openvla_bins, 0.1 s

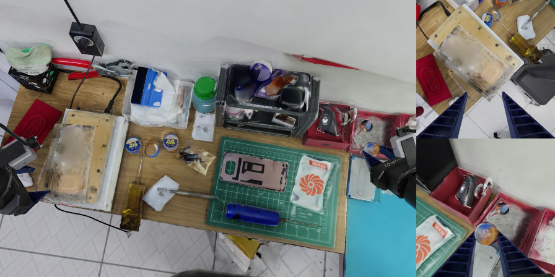R 383 28 912, -30 -47 83, 91 -39 11, 34. L -347 87 795, 34 0 94, 61 76 -22, 57. Camera 961, 0 -27 -96

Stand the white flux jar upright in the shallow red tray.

128 124 131 128 128 128 67 128 128 128 128 128 128 142
